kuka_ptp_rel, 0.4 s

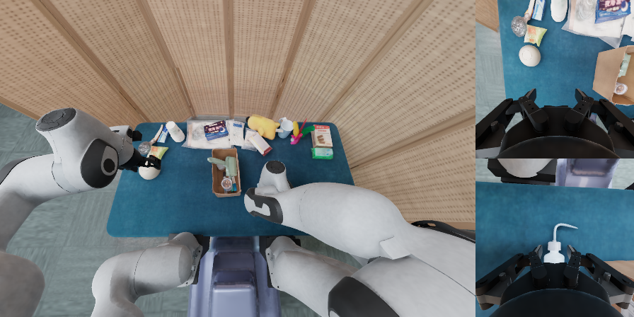R joints -9 -1 31 -168 10 152 142, 246 -147 42, -26 -3 -97, -10 99 0, 56. L joints 11 -37 9 -155 6 118 -39, 322 367 290, 0 0 -100, 15 -99 0, 85. Camera 154 -3 865, 37 1 -93, 4 -100 1

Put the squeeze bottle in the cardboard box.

R: PTP_REL {A1 -0.14, A2 0.36, A3 0.11, A4 -0.05, A5 -0.68, A6 0.30, A7 0.96}
R: GRIP(15.4)
L: GRIP(84.7)
